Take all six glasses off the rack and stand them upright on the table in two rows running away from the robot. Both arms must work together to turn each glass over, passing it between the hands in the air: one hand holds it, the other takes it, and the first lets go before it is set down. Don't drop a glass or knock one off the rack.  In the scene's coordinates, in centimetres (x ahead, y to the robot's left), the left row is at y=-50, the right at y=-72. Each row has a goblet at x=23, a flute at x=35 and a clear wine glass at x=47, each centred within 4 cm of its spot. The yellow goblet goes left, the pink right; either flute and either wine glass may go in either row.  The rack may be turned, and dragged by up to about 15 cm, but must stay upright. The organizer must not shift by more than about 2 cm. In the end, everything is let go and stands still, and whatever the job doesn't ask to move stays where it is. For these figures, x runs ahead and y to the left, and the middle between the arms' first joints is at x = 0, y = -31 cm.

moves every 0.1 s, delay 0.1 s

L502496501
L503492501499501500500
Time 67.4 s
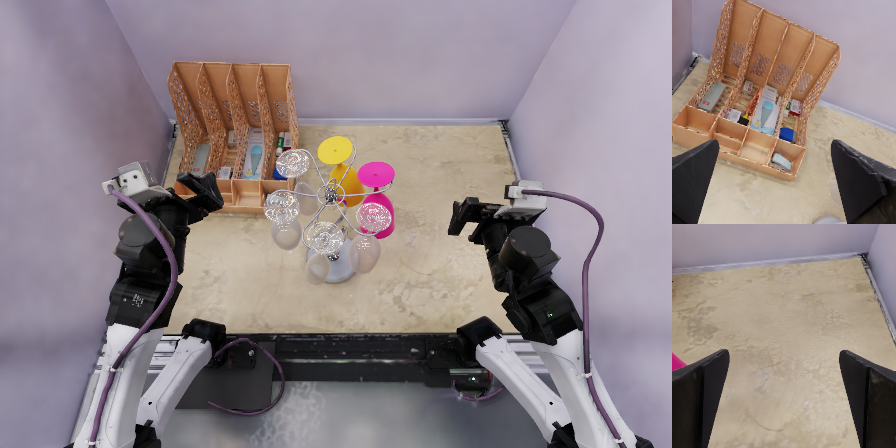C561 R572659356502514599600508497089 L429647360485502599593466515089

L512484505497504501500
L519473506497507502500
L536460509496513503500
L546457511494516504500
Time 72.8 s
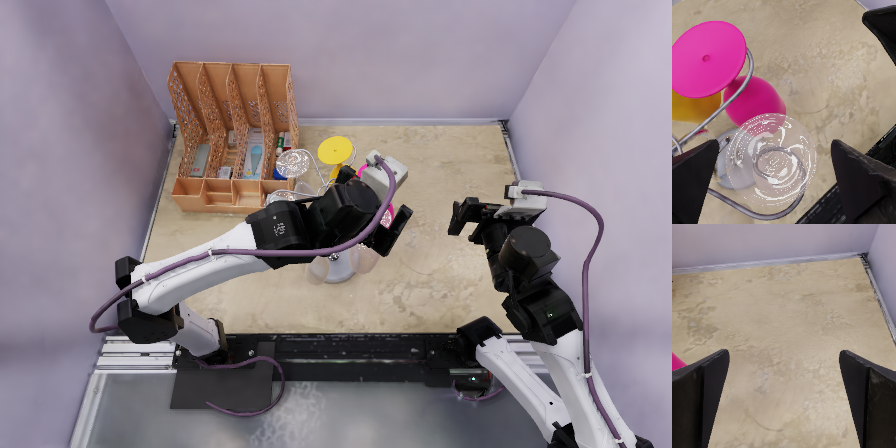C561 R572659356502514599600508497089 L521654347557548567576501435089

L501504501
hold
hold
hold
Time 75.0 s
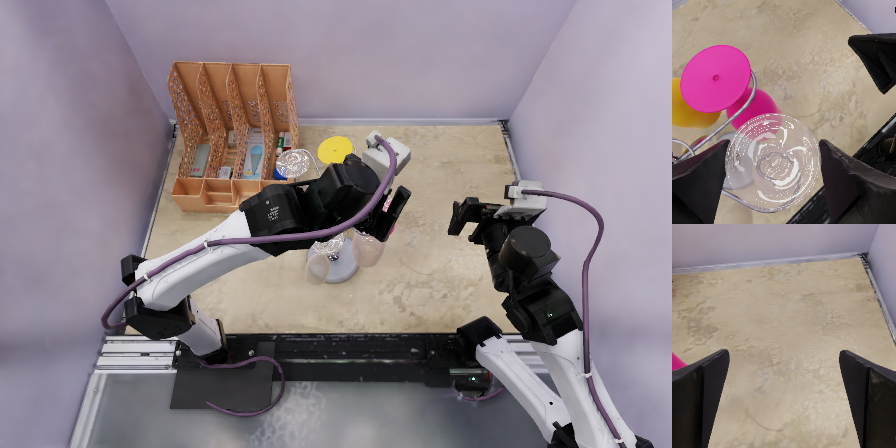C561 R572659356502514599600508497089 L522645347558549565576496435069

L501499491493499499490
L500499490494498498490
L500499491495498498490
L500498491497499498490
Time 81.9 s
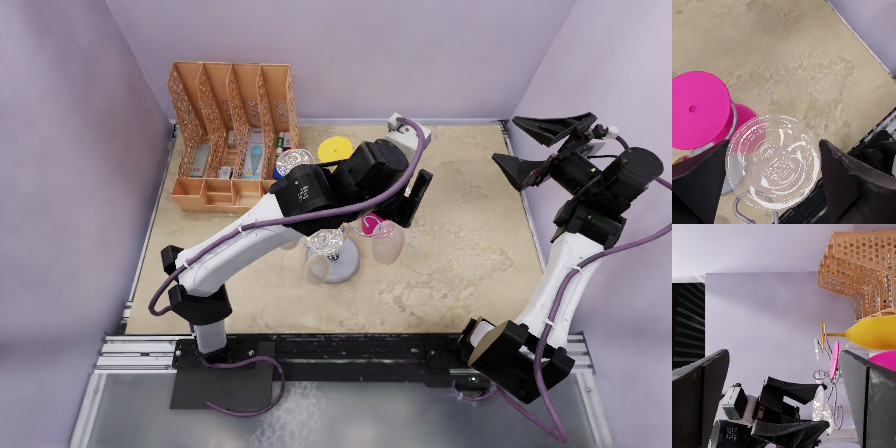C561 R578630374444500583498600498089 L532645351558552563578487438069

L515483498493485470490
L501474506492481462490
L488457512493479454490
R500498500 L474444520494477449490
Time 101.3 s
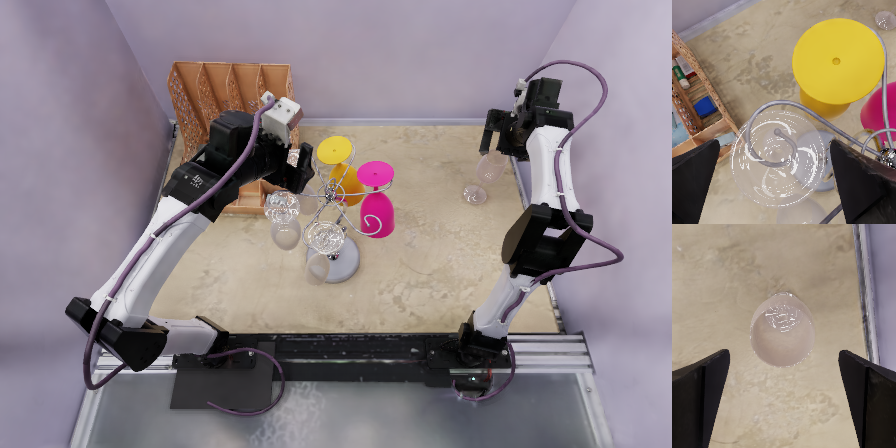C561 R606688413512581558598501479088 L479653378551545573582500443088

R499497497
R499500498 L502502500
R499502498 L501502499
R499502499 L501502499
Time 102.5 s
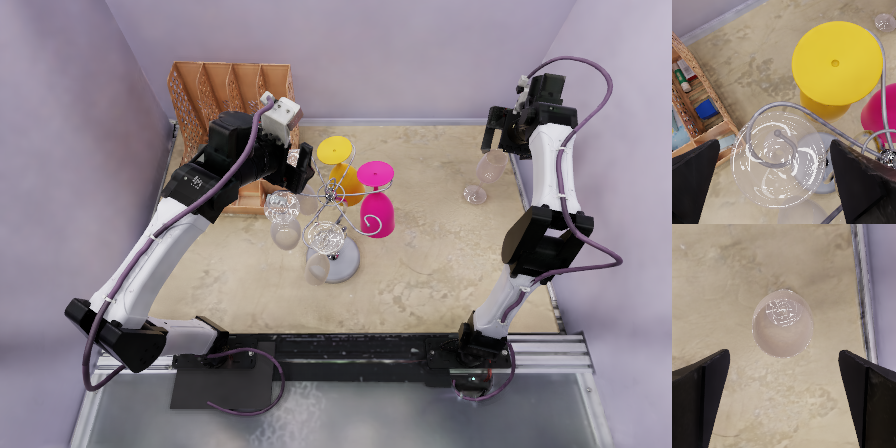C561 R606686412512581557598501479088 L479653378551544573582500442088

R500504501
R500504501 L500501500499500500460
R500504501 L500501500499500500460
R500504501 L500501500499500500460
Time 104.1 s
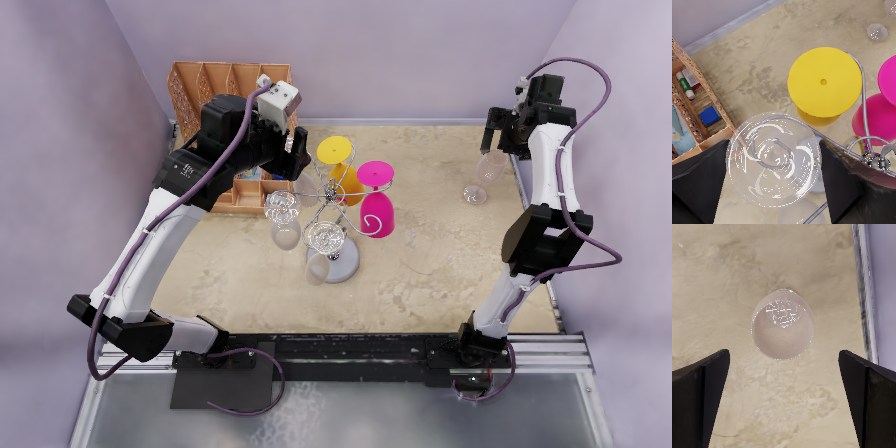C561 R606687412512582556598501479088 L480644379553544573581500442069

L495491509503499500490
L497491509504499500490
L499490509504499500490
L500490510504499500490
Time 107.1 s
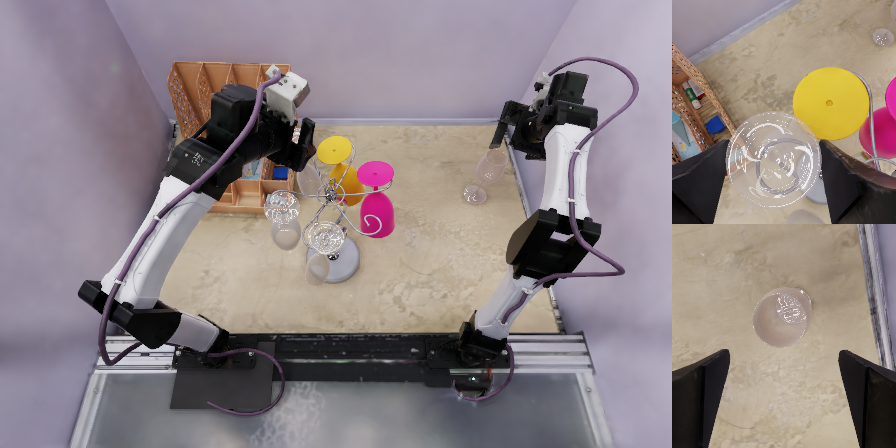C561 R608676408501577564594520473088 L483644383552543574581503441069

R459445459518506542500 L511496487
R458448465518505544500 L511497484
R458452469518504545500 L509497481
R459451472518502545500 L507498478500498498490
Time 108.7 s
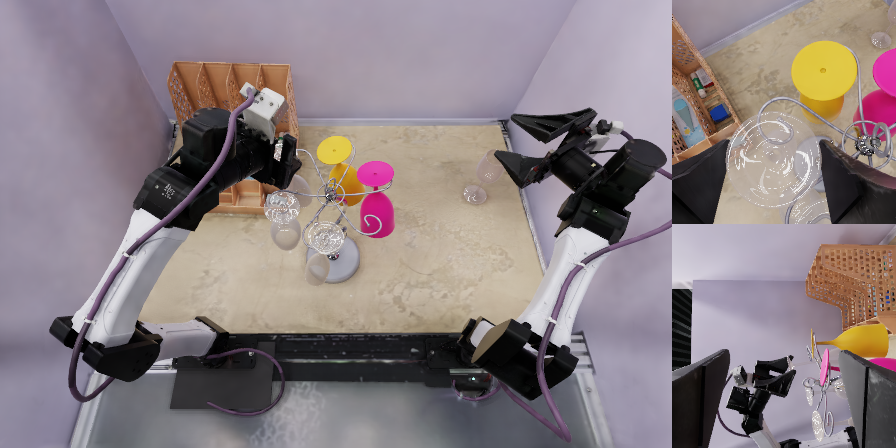C561 R579630376447504585504600498088 L475641373550538578584503445069

R497500494500497505500 L489507499496504502490
R498502495499498504500 L492507499496504502490
R500504496499499503500 L497507497496504501490
R500506497 L500505495497504501490
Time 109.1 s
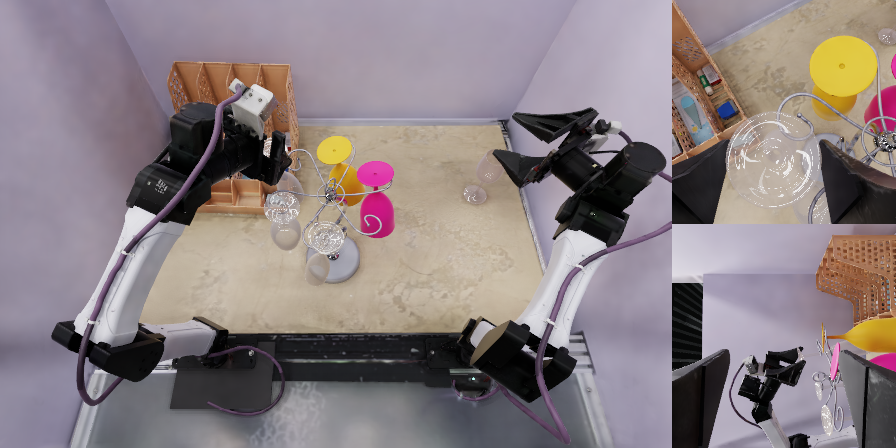C561 R578628374445501583500600499088 L470642375550540577583503445069

R500507498 L501503493497503501490
R500507498 L501502493498503501490
R501506499 L500502493498502500490
R501504499 L500502493498502500490
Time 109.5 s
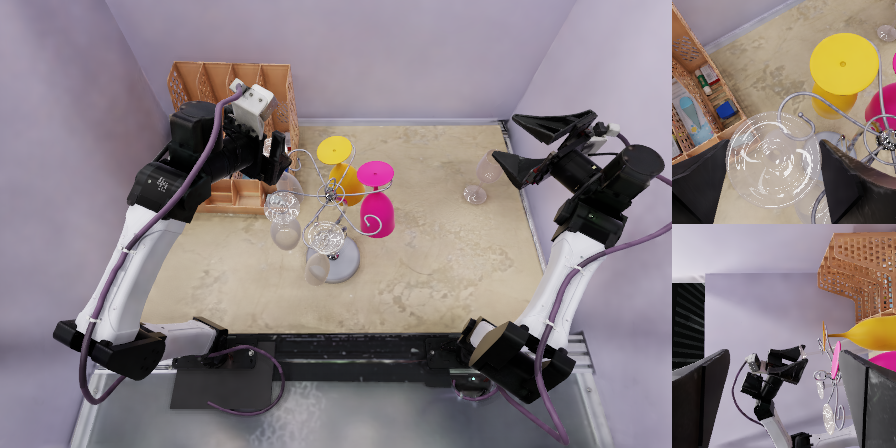C561 R578629374445501583498600498088 L471642375551540576582503443069

L500502494
L499502495
L498500496
L498499497
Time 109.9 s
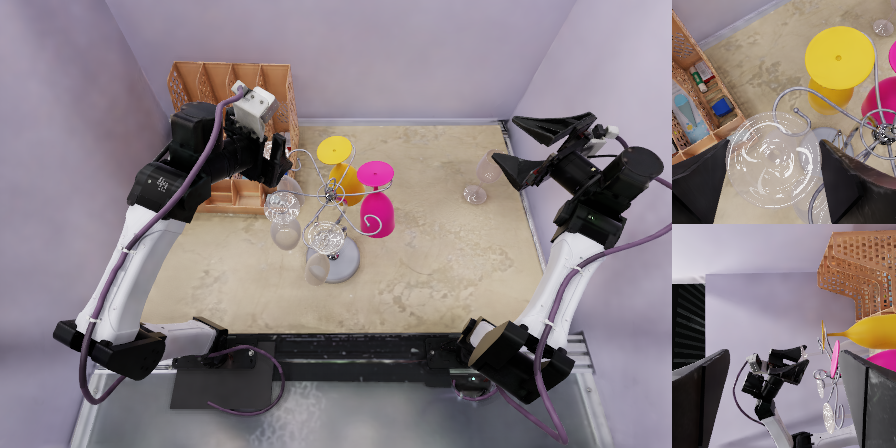C561 R578630374444501583498600498088 L471643374552542574581502442069

L499498498
L499497499
L499497499
hold
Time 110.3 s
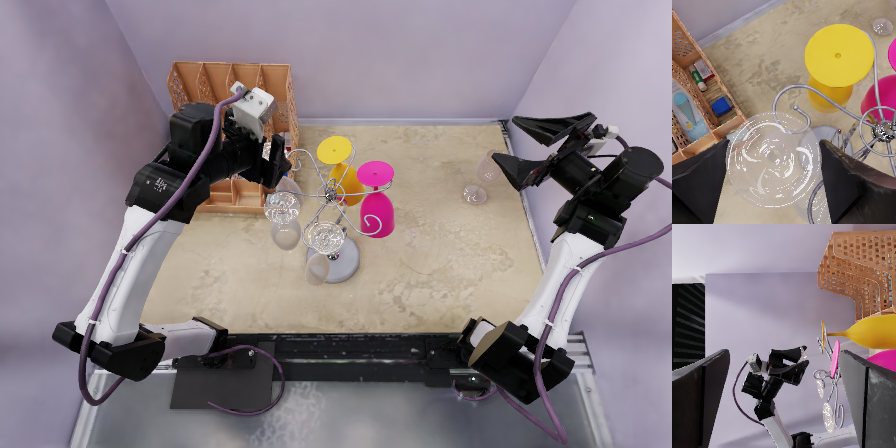C561 R578630374444501583498600498088 L471643374552542574581502442069

hold
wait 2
L496499504
L492499508
R499497501 L485492516501499499490
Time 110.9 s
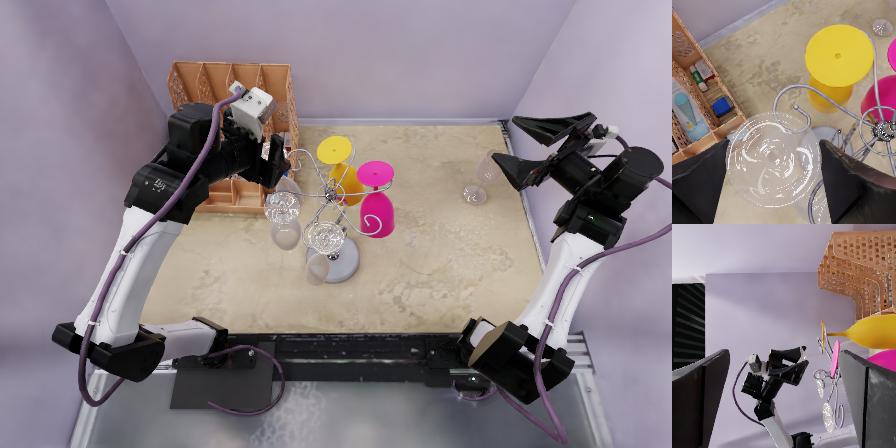C561 R578630374444501583498600498088 L469643374552541575582502443069

R499495501 L481486522501500497490
R493489503500498500500 L477468531504499492490
R488484505500496500500 L476458536505499487490
R477480510500494500500 L480446536505499479490
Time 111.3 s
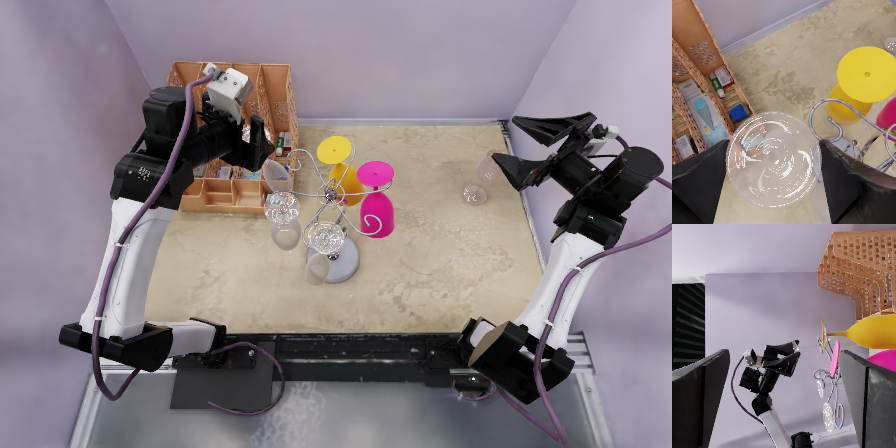C561 R578629374444501583498600498088 L461636381549536579585500447069

R468477513500492499500 L485439534504499472490
R457480517500492500500 L495441529501499464490
R453482521500493500500 L501445526498499459490
R448487525500493500500 L507459522493500456490
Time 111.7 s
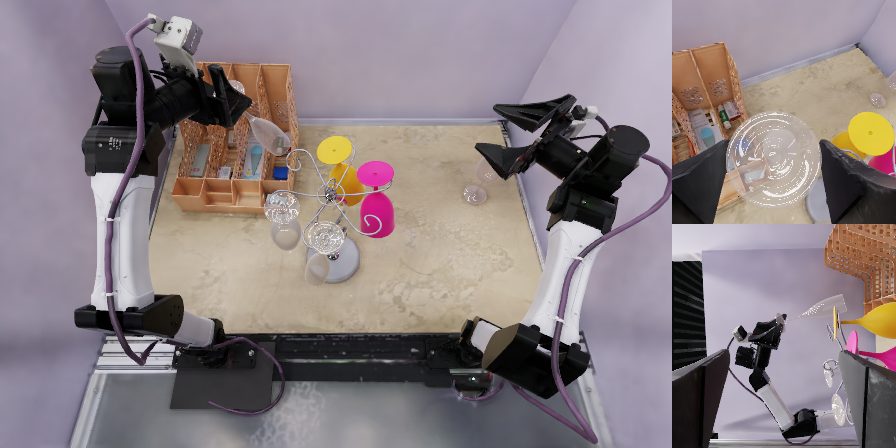C561 R564624377432501574498600498088 L452617392551518584586479453069

R446488528500494499500 L509466521489500455490
R444489529500495499500 L511476520486500454490
R442489528501495499500 L511483520483500454490
R443490525502496499500 L511494520480501454490
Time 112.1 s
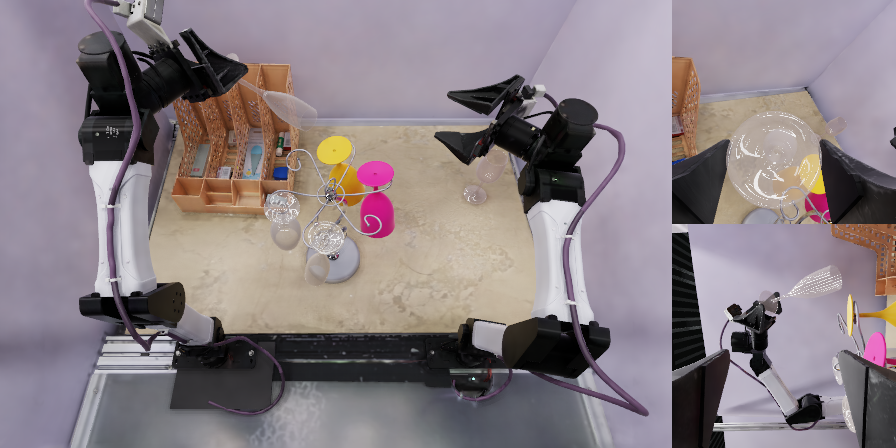C561 R547623382424502565498600495088 L453610396553506584573447458069

R444490524503496499500 L509504521478501455490
R451490521504498499500 L508514520475501456490
R457488518505499499500 L508516517475500456490
R468486513506500499500 L507515512477500460490
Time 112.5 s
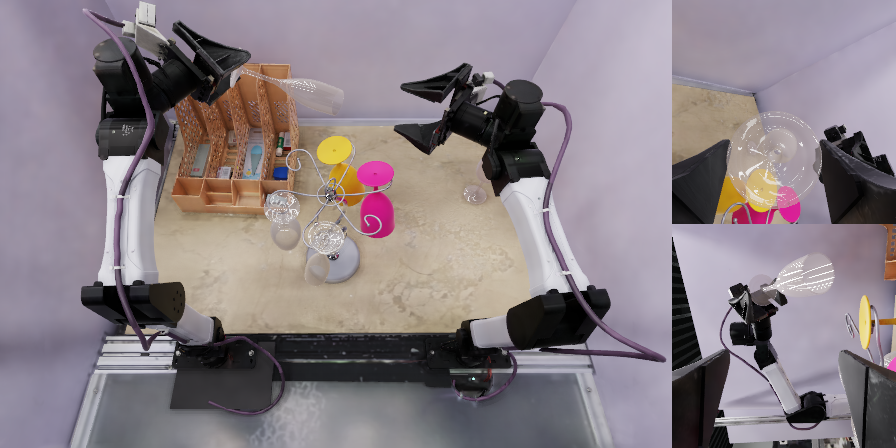C561 R528625388418504557499600492088 L456613402554504584545415474069

R475484509507501499500 L507513507480499463490
R482483507507501499500 L506506502486499470490
R485484505506501500500 L506502500490499476490
R489485504506501500500 L505498499494499482490
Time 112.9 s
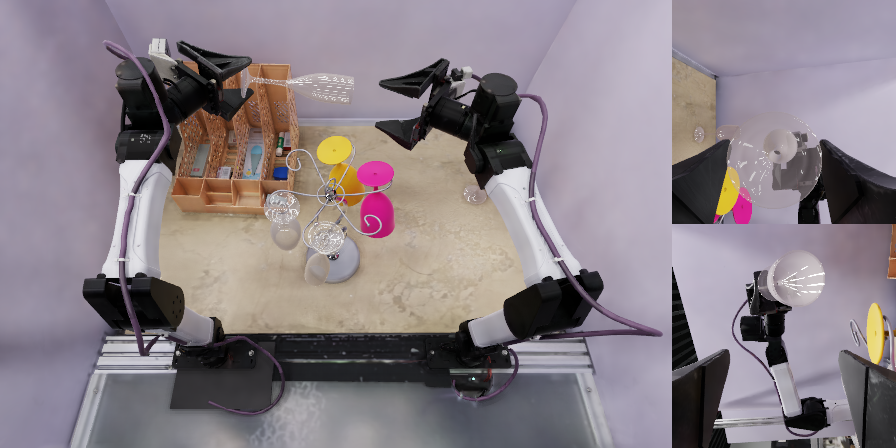C561 R520625390417504555500600492088 L457622404554505584514401498069

R491488504505502500500 L505497499496499487490
R493487503505502500500 L504499500497499490490
R494486503506502500500 L504500500498499493490
R495486503506501500500 L504500500499499495490
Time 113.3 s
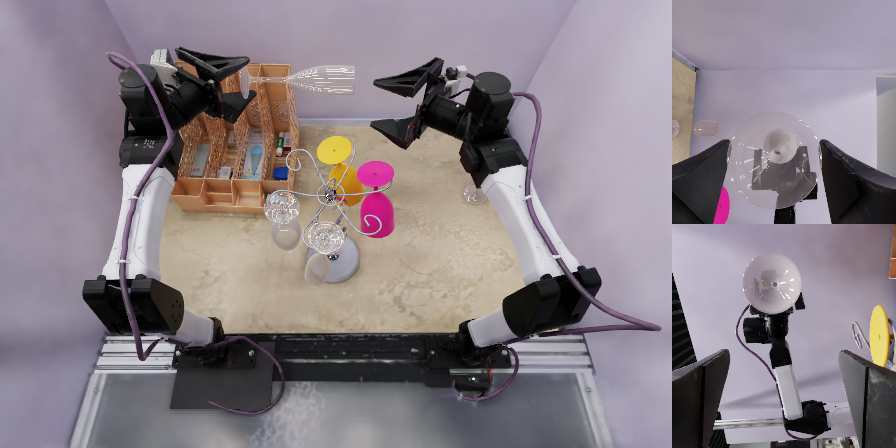C561 R518625390417505555500600492088 L457622404554504584505400501069

R496486503506501500500 L503500500500499496490
R496486503506501500500 L503499500500499497490
R496485502506501500500 L503499500
R497485502506501500500 L503499500
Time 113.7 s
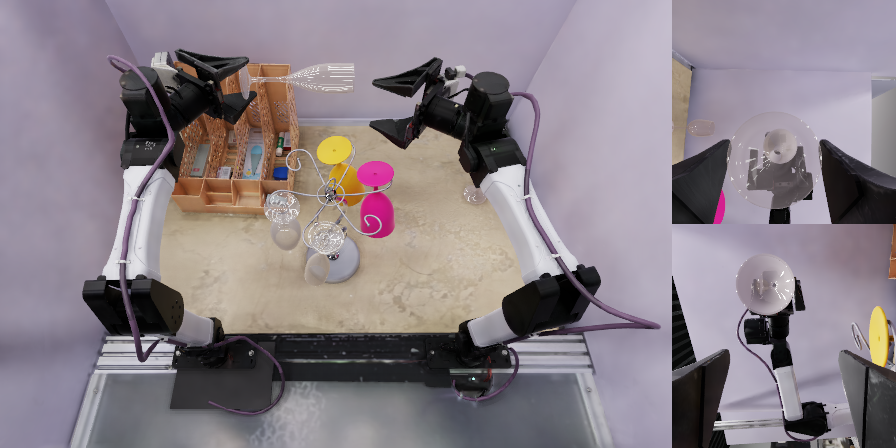C561 R517625390417505555500600492088 L457622404554503584502400502069

R497487501505501500500 L503499500
R499493501503501500500
R500498501
hold
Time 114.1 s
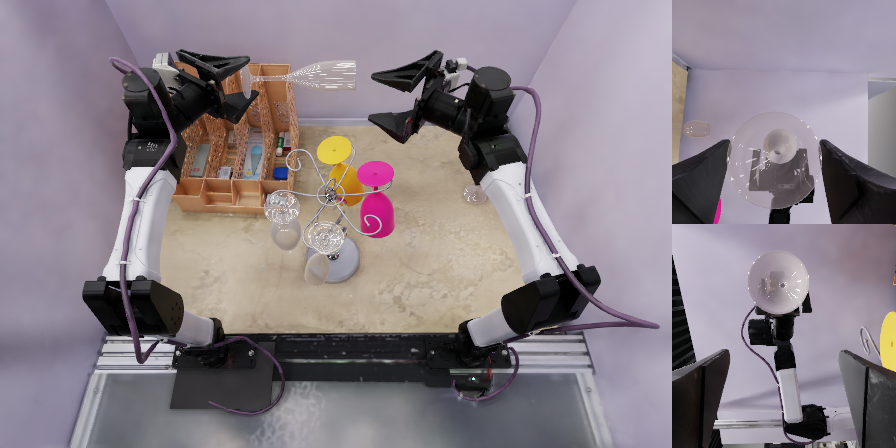C561 R517621390417502556500600497088 L458622404554502584501400502069

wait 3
R497500501
R494500501
R486499503
R480497504
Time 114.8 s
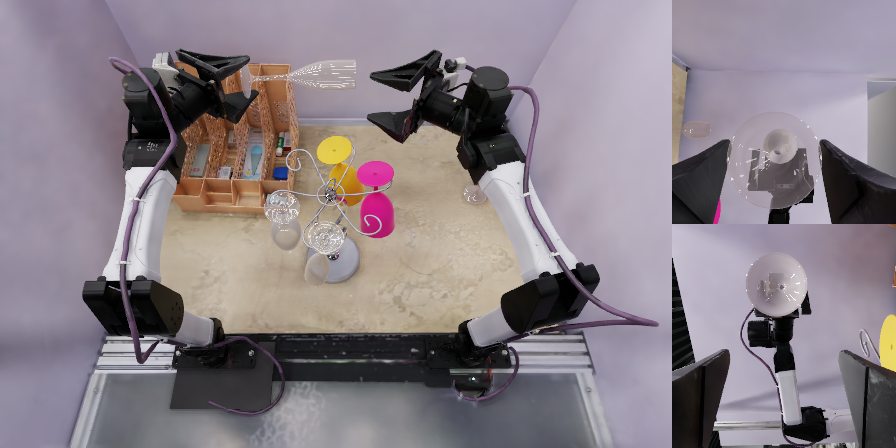C561 R515622391417502556501600497088 L457622404553502585501400502069

R471496508501499499500
R467497512
R467499518
R473504521498502498500
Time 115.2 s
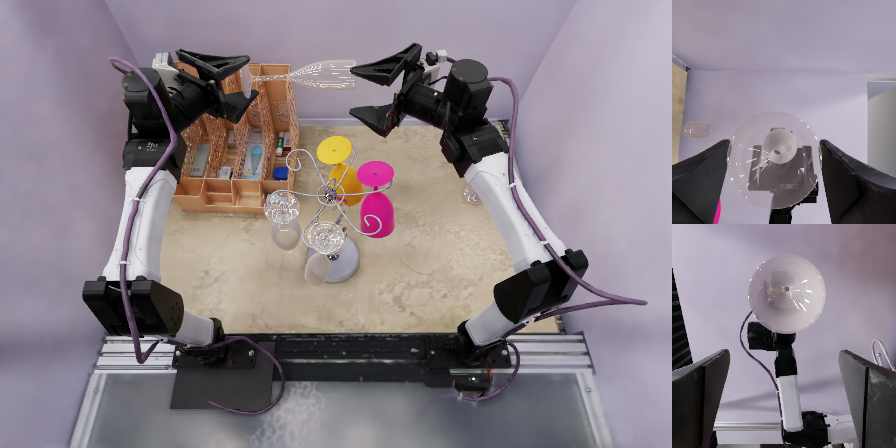C561 R504620394415501553500600500088 L457622404553502585501400502069

R480505521497502498500
R490505514497502498500
R493504512497502499500
R495504510497501499500
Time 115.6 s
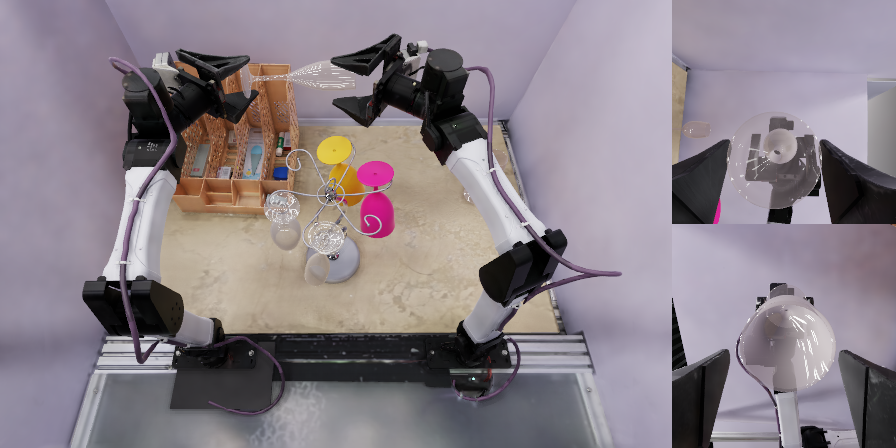C561 R499620399416501554501600500088 L457622404553502585501400502070

R494503511
R494505510497500499500
R495507509496500499500
R496506508496500499500
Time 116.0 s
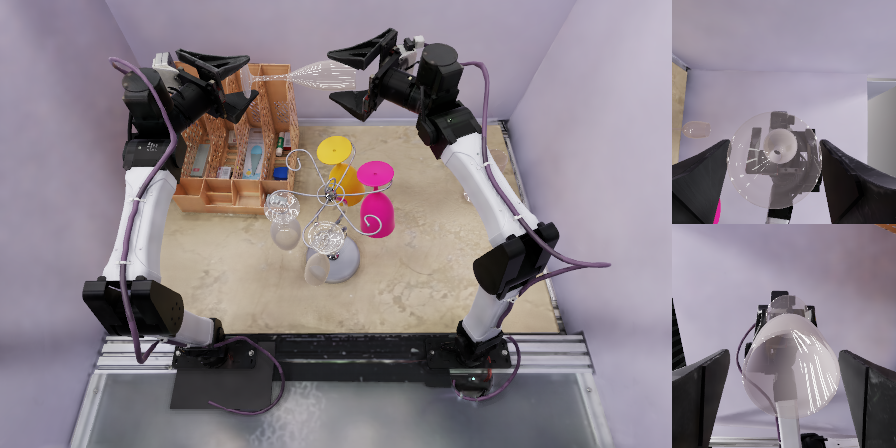C561 R497620403417501555501600500088 L457622404553502585501400502070

R498504506497500499500
R499504505497500499500
R499504504497500499500
R500505503496500499500
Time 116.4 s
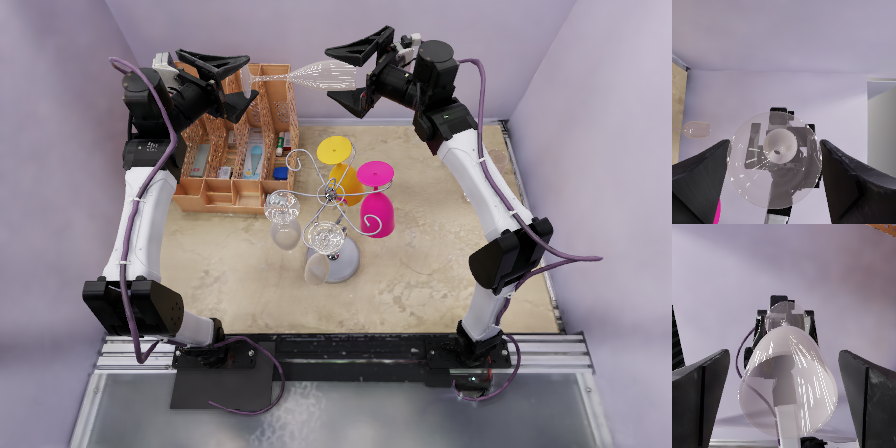C561 R496620405417500555501600500088 L457622404553502585501400502070

R500505503496500499500
R501506501496500498460
R501505501496500499460
R501505500497500499460
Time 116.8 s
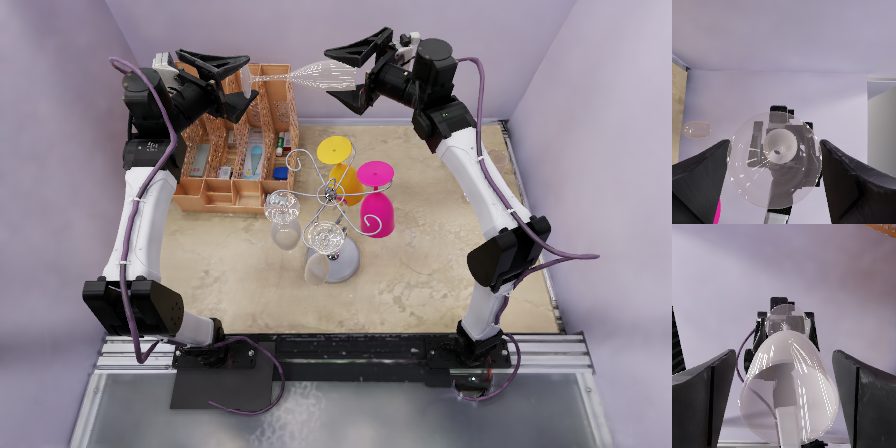C561 R496620406417501555501600500065 L457622404553502585501400502070

R501503500497500499460
R501503500497500499460
R501503500498500499460
R501503500
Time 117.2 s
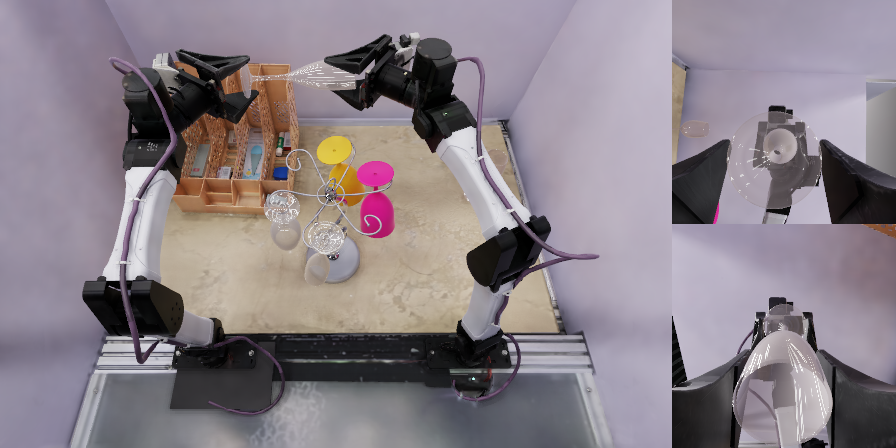C561 R496620406417502555502600499052 L458622404553502585500400503070

R500503499
R500503499
R500503499
R500502499
R500502499
R500502499
R500502499
R500502499
R500502499
R500502500
R500502500
R500502500
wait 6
L500500500501500501520
L500500500501500501520
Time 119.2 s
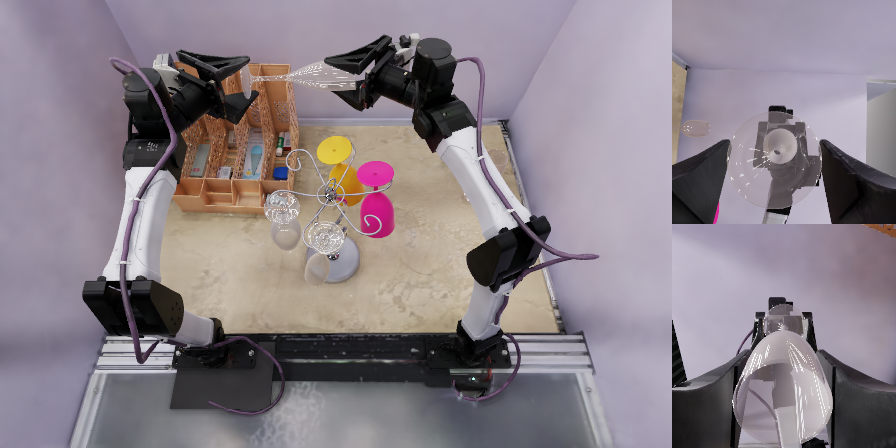C561 R496621406417503555502600498051 L458622404553503584500400503070

L500500500501500500519
R500496500 L500499500498500497500
R500493500503500502490 L500499500497500496500
R500493500503500502490 L500499500497500496500
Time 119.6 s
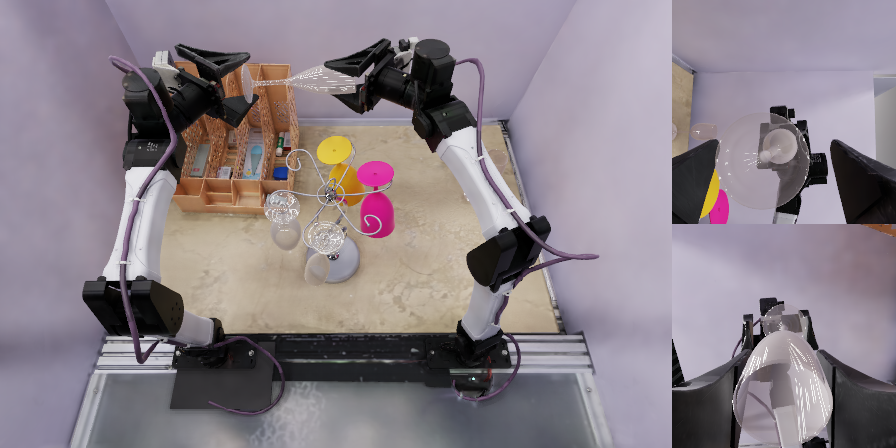C561 R496623406417506555504600494051 L458622404553502584505400499089

R500493500503500502490 L500499500497500496500
R505493500503500502490 L495499500497500496500
R510494501 L490500500498500497500
R524497502502501499490 L488503489500501499500
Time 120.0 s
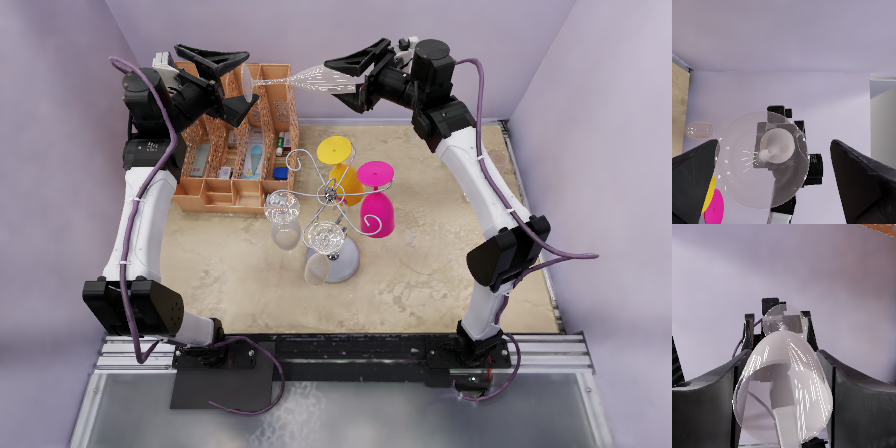C561 R496623406416505555503600496051 L458622404554502584502400501089

R538500505502502497490 L488506477501502501500
R558508508502506491490 L494508468508508509500
R569512507503508487490 L503503461516514516500
R574519502503508481490 L514502458524521523500
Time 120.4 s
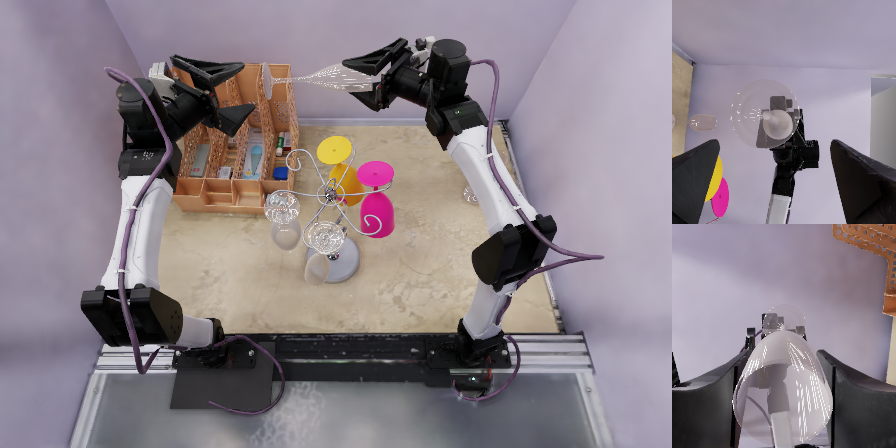C561 R508627412420508559507600496051 L456624399556502583503400501089

R576525498503508478490 L519508458527524528500
R576533494501508474490 L522514458528525530500
R575541492499508472490 L523516456528525531500
R574545486497507470490 L525517455527525530500
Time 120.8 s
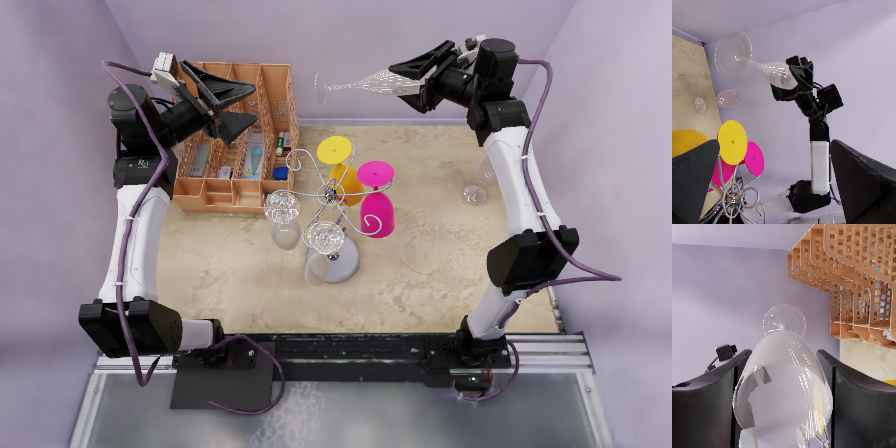C561 R536635416433523571529596496051 L462624387574499567525408470089

R573547482496506469490 L526518454525525529500
R572549476494506468490 L528516454524525528500
R573549473493506467490 L527514454524524527500
R571550467491505466490 L526516454523523526500
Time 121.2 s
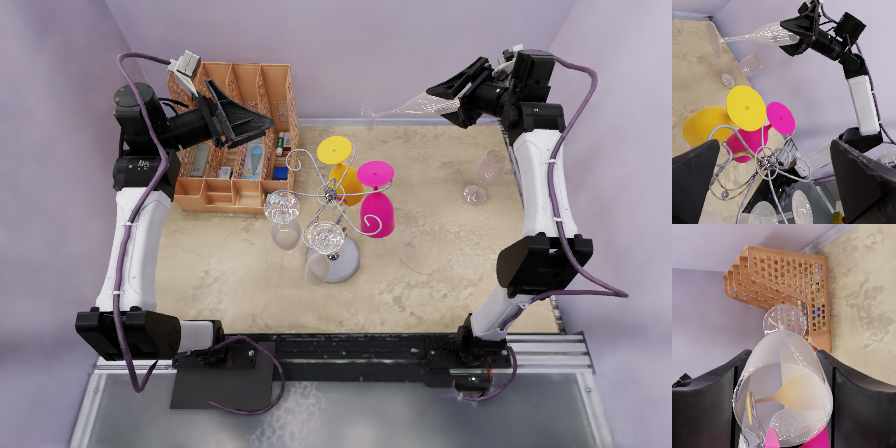C561 R556647414447540574551585490051 L469627377586505551536424446089

R570549463490504466490 L525519455521522525500
R568550459488502465490 L525523455519521526500
R567550456486501464490 L525526455519521527500
R565550454484500463490 L526530454519521529500
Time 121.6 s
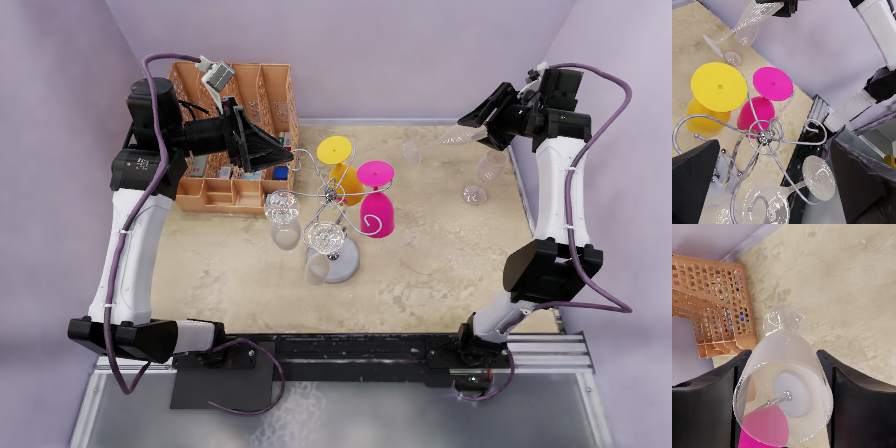C561 R578661407467560573574564480051 L479627363593515533536450421089

R563551453483499462490 L526535455519521530500
R560552455482499462490 L526537454520521531500
R558552458482499462490 L525538455520520532500
R548548467485500467490 L520536461519516529500
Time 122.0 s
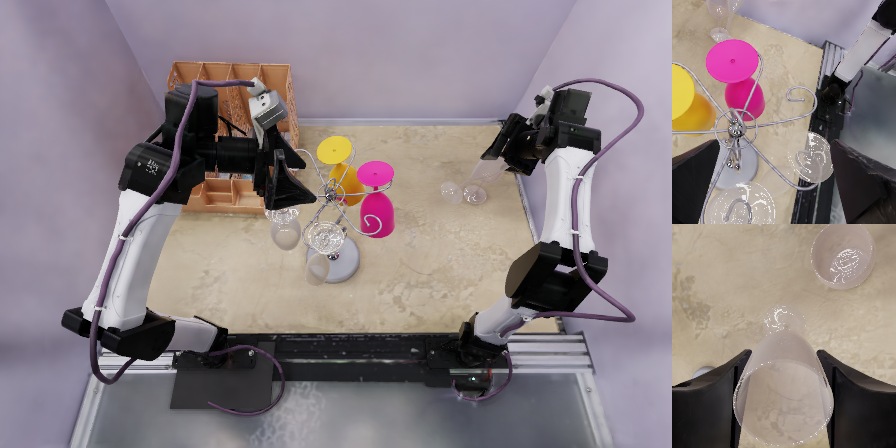C561 R595678396491578562591532473051 L491632348594531515523479405089

R540543476489500472490 L515533469517513527500
R529529487495501480490 L507530481512506521500
R520518494500501485490 L503525488508503516500
R513506499503501490490 L499521494504499511500
